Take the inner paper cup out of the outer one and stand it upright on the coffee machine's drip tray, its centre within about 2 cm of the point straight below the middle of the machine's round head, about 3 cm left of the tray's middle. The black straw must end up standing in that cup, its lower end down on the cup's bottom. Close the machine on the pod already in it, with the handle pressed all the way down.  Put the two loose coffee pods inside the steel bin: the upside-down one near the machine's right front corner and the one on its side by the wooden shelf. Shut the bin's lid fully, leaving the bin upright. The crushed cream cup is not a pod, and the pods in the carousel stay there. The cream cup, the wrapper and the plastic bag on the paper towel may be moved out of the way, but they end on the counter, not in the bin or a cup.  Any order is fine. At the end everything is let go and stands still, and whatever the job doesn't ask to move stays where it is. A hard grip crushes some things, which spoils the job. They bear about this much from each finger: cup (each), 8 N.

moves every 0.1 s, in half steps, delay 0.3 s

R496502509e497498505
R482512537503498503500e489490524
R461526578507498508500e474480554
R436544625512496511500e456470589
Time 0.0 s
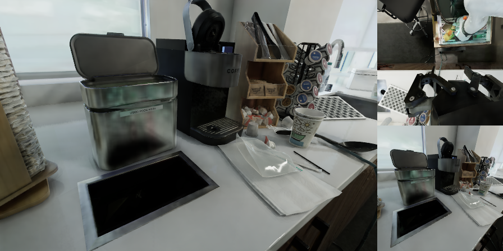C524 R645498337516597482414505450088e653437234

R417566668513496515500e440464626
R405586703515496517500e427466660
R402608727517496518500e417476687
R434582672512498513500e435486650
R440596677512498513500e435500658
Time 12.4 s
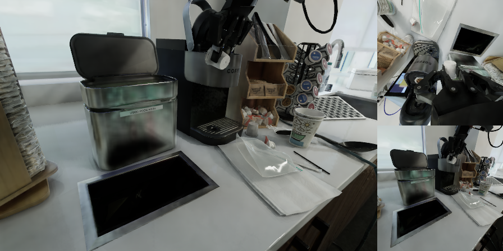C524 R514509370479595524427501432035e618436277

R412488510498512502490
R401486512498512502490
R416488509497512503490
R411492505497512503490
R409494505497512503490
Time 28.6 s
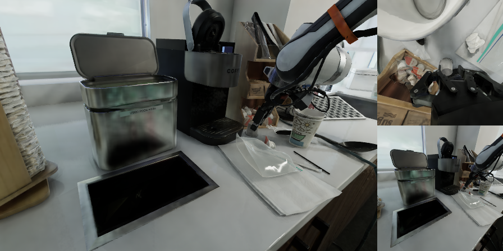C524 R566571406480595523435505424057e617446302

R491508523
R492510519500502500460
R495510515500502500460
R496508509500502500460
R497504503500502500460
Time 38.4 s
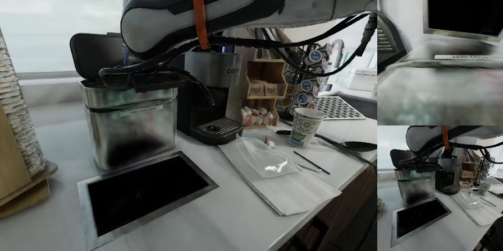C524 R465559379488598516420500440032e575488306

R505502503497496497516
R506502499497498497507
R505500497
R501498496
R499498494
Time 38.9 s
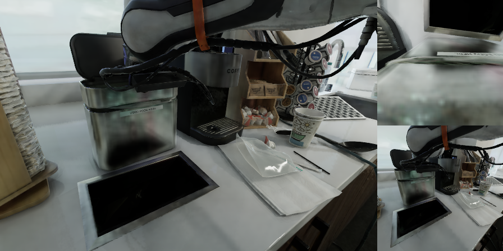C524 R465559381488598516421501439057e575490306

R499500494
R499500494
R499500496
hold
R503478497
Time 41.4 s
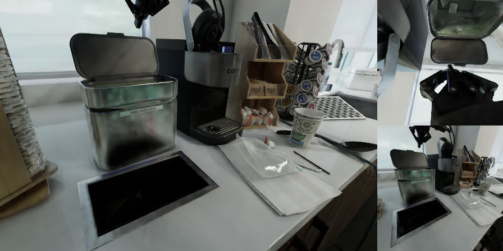C524 R463492395458573553422500438001e590458297

R466502534510502508500
R469502530510502508500
R470500526511502506500
R473498523509502506500
R475498521509502506500
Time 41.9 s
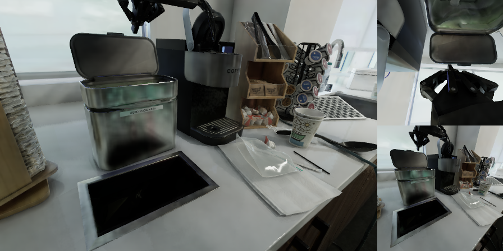C524 R459494400456571555421500438001e586464300

R477498522509502506500
R482498519509502504500
R484496515507500504500
R488496510507500504500
R492494509508500502500
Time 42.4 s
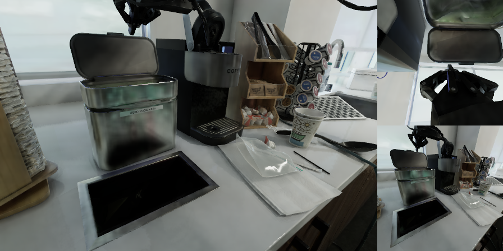C524 R456495403455569556421499438001e584469302

R493494505506500501500
R493494505506500501500
R493496503
R495500503
R496500501
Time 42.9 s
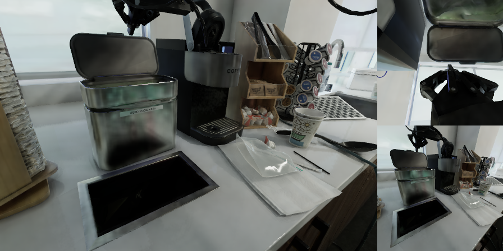C524 R456494404455568557421500438001e583471303

R498500502
hold
hold
hold
hold
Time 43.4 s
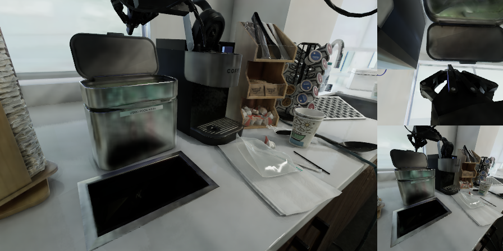C524 R455494405455567558421501438001e582472303

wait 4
R504508499
R505516497
R516522485
R524526474
R542518456
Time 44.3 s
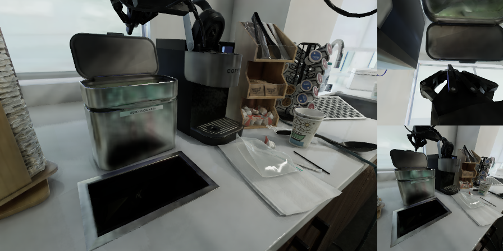C524 R454495404454567559421500439001e583471302

R562506442
R576498432
R588500425497502493500
R592512422497502493500
R595524420497502493500
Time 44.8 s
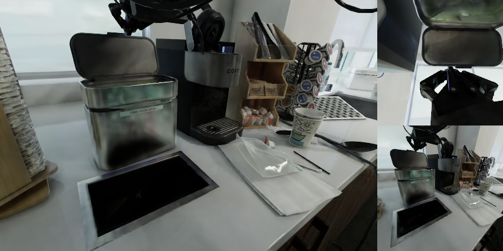C524 R455496399452565559422499438001e587464299

R597532421497502495500
R599536419497504495500
R607506423497504495500
R614472424497504495500
R629434440495502495500
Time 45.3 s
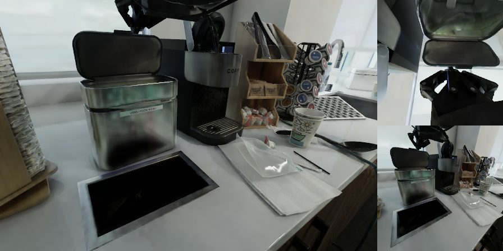C524 R463498389452565559422499437001e595452293

R641412454495500495500
R653404472493498492500
R627438478494496491500
R625442482492494488500
R622444493490492488500
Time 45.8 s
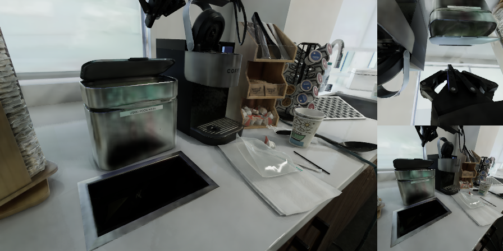C524 R478486382452565559422498438001e607442284

R627432511490492488500
R616436529492492490500
R602446540493494492500
R582458548493494492500
R556476536493494492500
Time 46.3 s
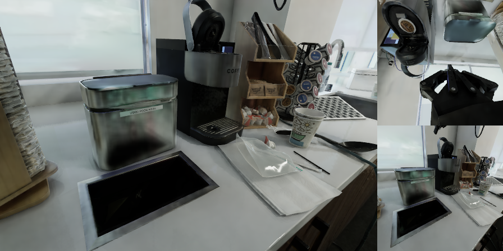C524 R496470386453568557423499436001e617436277

R541482546495494495500
R531484558495494497500
R529484574495494497500
R523490564495494497500
R511492572495494497500
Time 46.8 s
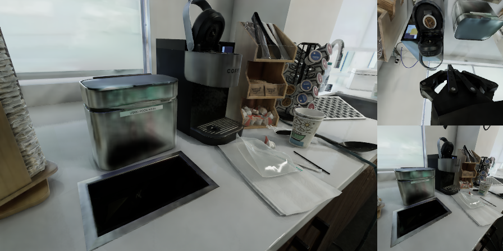C524 R507463395454569556423500436001e620435277

R500496578495494497500
R495496581497494497500
R480504586496494499500
R471512580496494499500
R465514570496494499500
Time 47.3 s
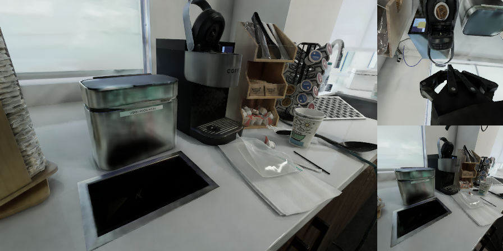C524 R510461410455570556423501436001e615440286

R471512549496492499500
R473508539496492499500
R479506532496494499500
R480504528496494499500
R483504523496494499500
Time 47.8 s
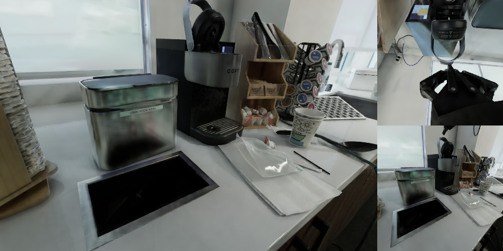C524 R505463420455570556423501436001e609446295

R484504519496494499500
R486504516496494499500
R487504514497492497500
R487506512497492497500
R488506510497492497500
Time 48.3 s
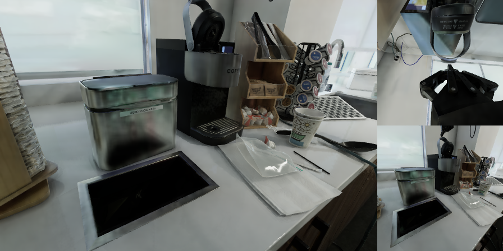C524 R502464425455570556423500437001e605451300

R489504506496494499500
R492502500496494499500
R495500495496494499500
R498500491497494497500
R498500489497492497500
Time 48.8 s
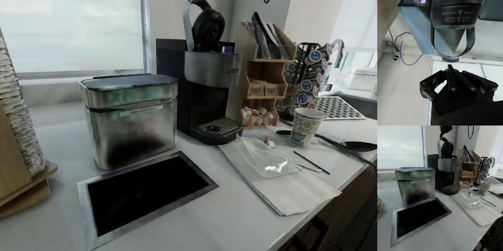C524 R500465428455570556423500437001e602454303

R498500491496494499500
R499500496
hold
R502504502
R503502503
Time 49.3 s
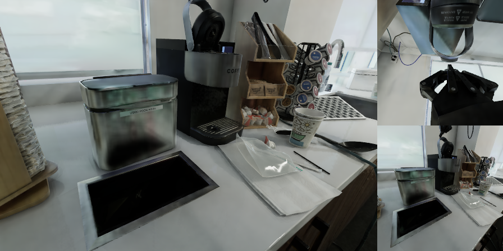C524 R499465427454571553424500435001e602455304

hold
hold
hold
hold
hold
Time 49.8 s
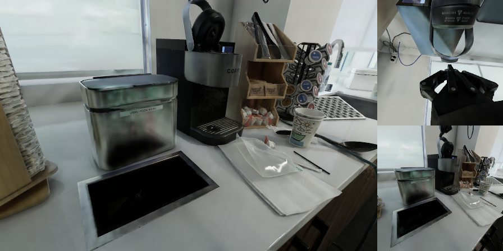C524 R500465427454571553425500434001e602455304

R500508498
R502514498
R510520490
R519522479
R535512460
R551498441
R565488426
R576492414
R581504409
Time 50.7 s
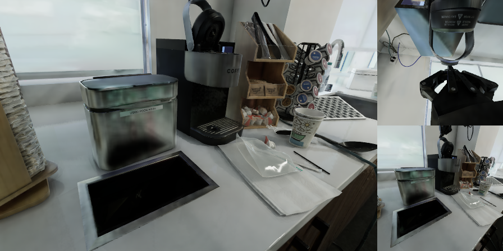C524 R501467426453570553424499435001e604452301

R583514407
R581524409
R579530409
R577538410
R574544412
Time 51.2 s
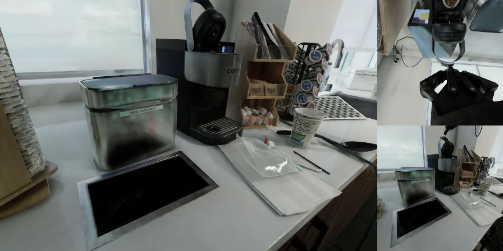C524 R511464414453571553424499435001e614441289

R571550415
R569554417
R566560420
R561564423
R558570429
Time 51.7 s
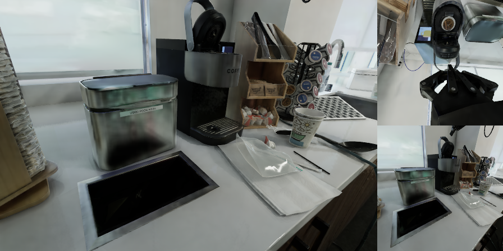C524 R520469404454572552424499435001e622435278

R555572432
R550576437
R545578442
R538574447
R535570452
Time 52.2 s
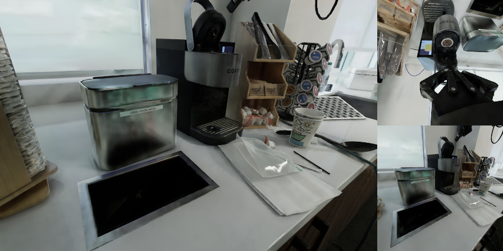C524 R528481396454572552424498435001e628432270

R528558457
R525548460
R520538463506498499500
R518532465506498499500
R513522468
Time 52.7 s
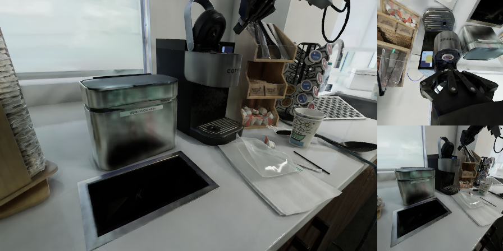C524 R532493391454572552424498435001e631432266

R510512472
R507504475
R505500477
R505500477
R505500477
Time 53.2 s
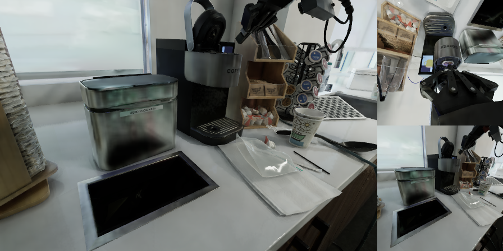C524 R534497390455572552424499435001e632432265

R513488470
R519474467
R535466460502500500522
R546468457500500500522
R548478455498500498519
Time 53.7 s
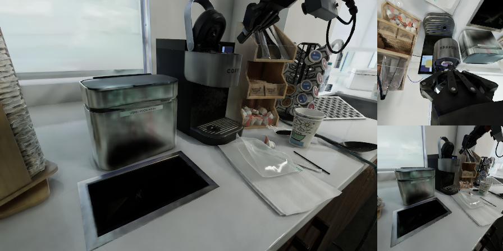C524 R535495386454570554424500435002e634431261

R550486458497500497509
R543492462
R538496467
R530500474
R523502476
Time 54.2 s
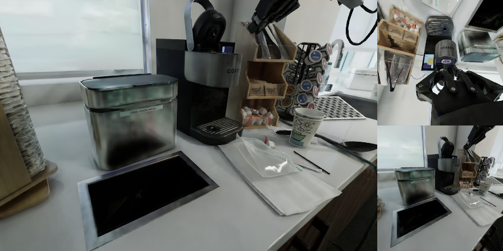C524 R542490380453569555424501435023e640431254

R521502480
R518500481
R518498483
R516498485
R511500488
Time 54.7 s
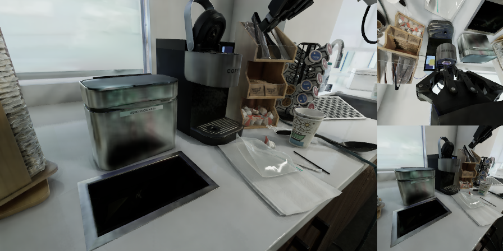C524 R546490377454569555424501435023e643432249

R506500491
R504502493
R501502494
R501502496
R501502496
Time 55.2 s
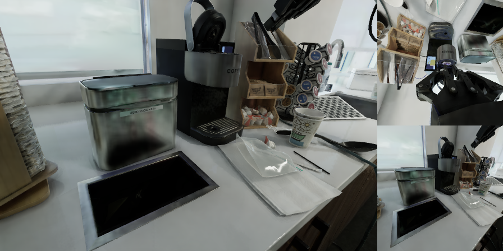C524 R548489376454569555424501435023e645432247

hold
hold
R498496502
R497496503
R497496503
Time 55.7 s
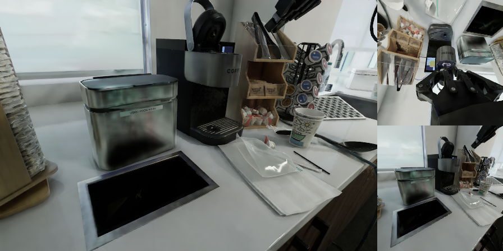C524 R548490375454571554424500435023e645432247

R497496505
R497498503
R497500503
R497502503
R497502503
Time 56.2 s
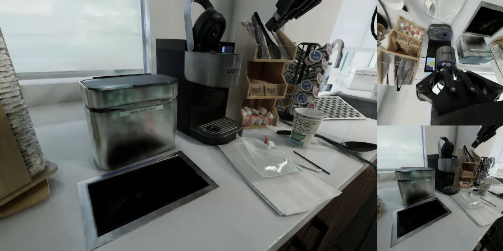C524 R548489375454571554424500435022e646432247

R497502503
R484488517500500500478
R471472531500500500478
R447446556500500500482
R426424578500500500491
R412412594
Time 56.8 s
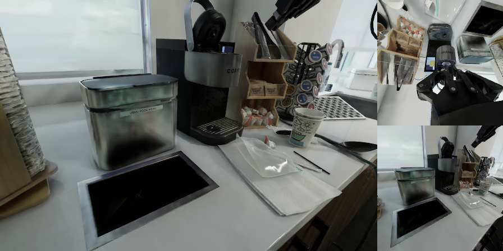C524 R547488376454571553424500435009e644432249

R404406604
R398410611
R397412617
R406430613
R416446607500506498500
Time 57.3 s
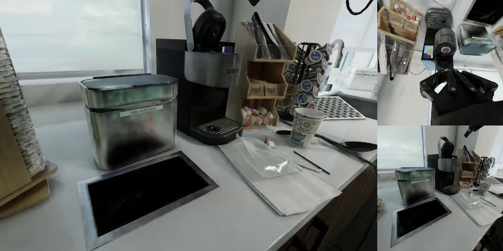C524 R534472388452570552426499433000e635432261

R423460600500506498500
R444472580500508498500
R444478578500508500500
R442482580500508500500
R436482587500508500500
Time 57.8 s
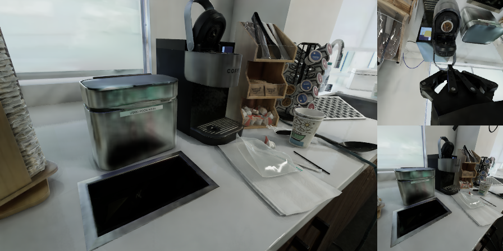C524 R519461404452571552427500432000e623435277

R447486575500508500500
R444490580500508500500
R441494584502510500500
R435494592502510500500
R449494575502510500500
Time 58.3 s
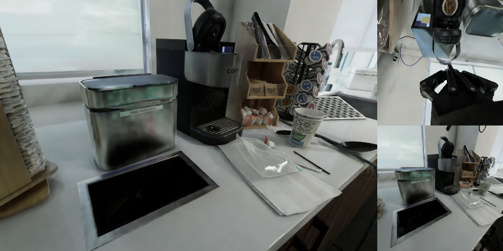C524 R510459414452571551428500431000e613442290

R459520565502510502500
R472544555502510502500
R485562542502510502500
R493568533502510502500
R499546524503510503500
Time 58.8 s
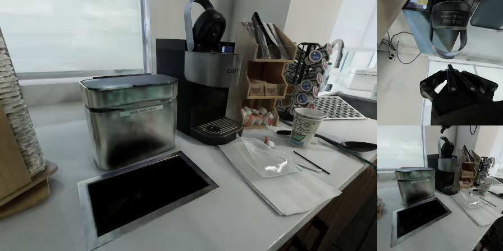C524 R501462424452572550428500431000e604452301

R505526515503510503500
R510510510503510503500
R513504507504510501500
R516502501504510501500
R522500494502510502500
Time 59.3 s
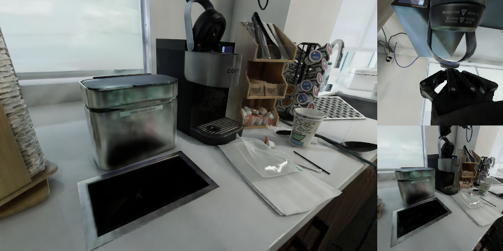C524 R499470427452572550427500431000e602455304

R534494477502508502500
R545488461500506502500
R561486444500506500500
R572490432498506500500
R578498423496506499500
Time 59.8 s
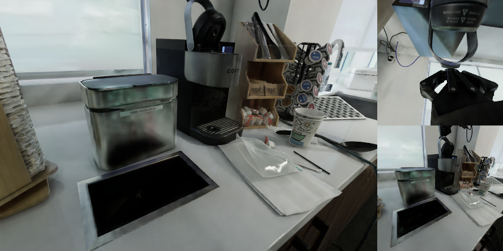C524 R500469426452570553426501432000e604452301

R581506417496506499500
R582516415496504499500
R582524413
R582532413
R580536415
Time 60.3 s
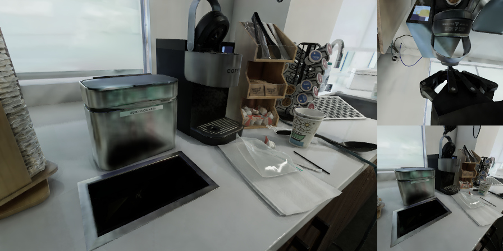C524 R510466415453570553426501433000e613442290

R579544417
R577546418
R572552421
R569556425
R564562432
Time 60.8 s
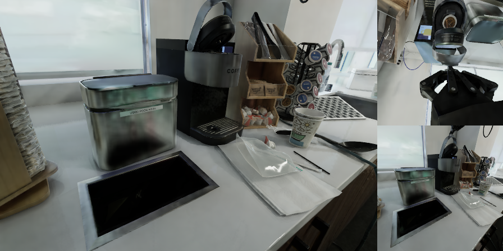C524 R520470405454571553425501434000e622435278

R560568437
R554574446
R549574453
R540554466
R533546472
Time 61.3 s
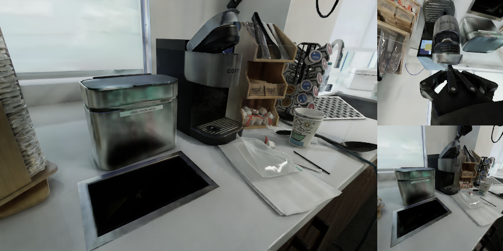C524 R528480394454572552425500434000e629432269

R529538478
R525534481
R522532482
R522526484
R519520486
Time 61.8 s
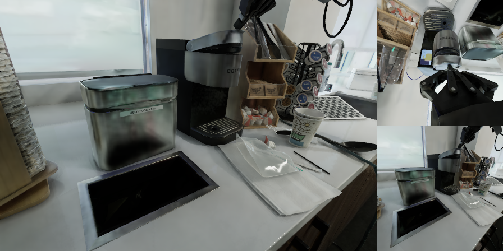C524 R532491390454572552425500434000e632432265

R517512487
R515510489
R515510489
R515512489
R513512488
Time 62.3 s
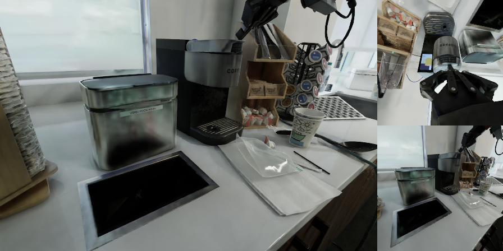C524 R534495389454572552425500434000e632432264

R512512490
R510510490
R510510492
R510510492
R510510492
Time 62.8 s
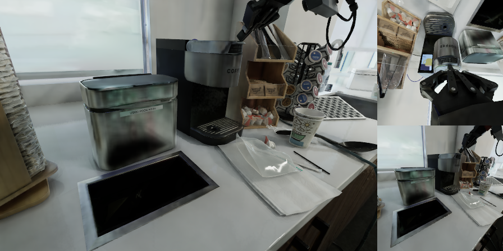C524 R534496388454571553425500434000e633431264

R510510492
R505506495
R505506495
R503506497
R500504498
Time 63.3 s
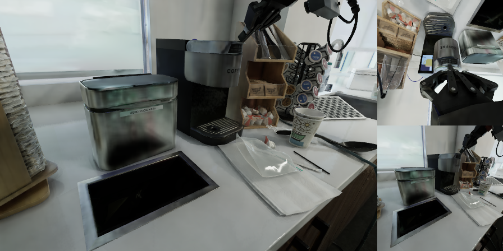C524 R535496387453571553425500434000e633431263

hold
hold
R495500503
R495500503
R495500503
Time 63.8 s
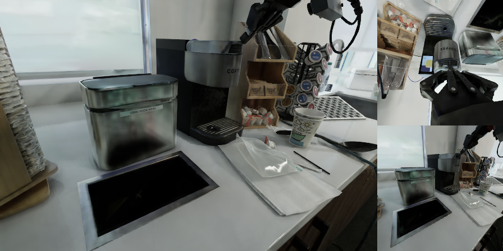C524 R536497387454571553425500434000e634431261

R495500503
R495500503
R495500503
R492504507
R490508510
R490508510
R490508510
R490508510
R490508510
R490508510
R490508510
R490508510
R490508510
R490508510
R490508510
R490508510
R490508510
R490508510
R490508510
R498504502
R506498493
R525494477498502500500
R544488458
R570504452491508496522
R589516449487514493522
R598526453484518490519
R581516464489516494509
R580522470490518492500
R584528473488520491500
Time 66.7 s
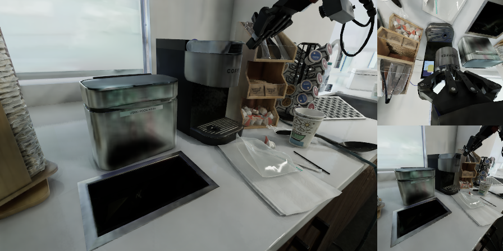C524 R544502382457576549423499436022e637431258

R594538473484524488500
R580526478488520489500
R582526479488520489500
R585528477488522489500
R593534475486524487500
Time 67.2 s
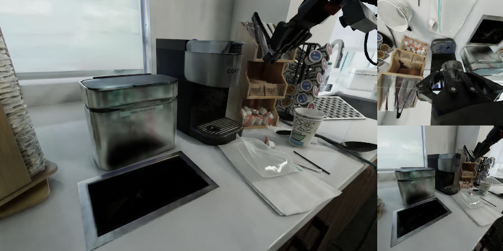C524 R556511378465583544418496443023e639431254

R580524478490522488500
R580526478490522488500
R582530479488522487500
R591540478486524487500
R577528484492520490500
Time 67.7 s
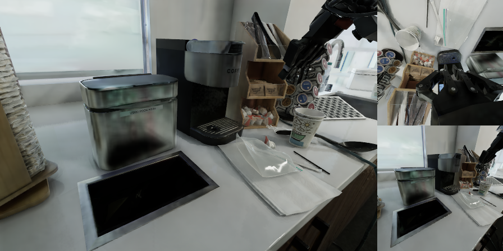C524 R567520376474589538413496450023e640431253

R574534487492520490500
R574540489492520488500
R578552490490522488500
R567542494492520488500
R557550500494518491500
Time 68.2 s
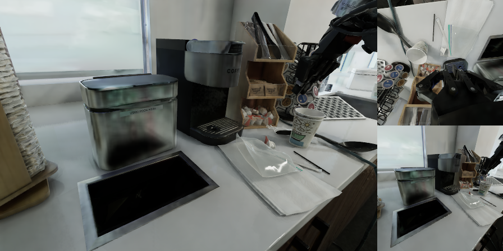C524 R578530373482593531409497458023e639431253

R552558507496518491500
R551570511497518493500
R542556515501516494500
R537560518503514495500
R531558519503512497500
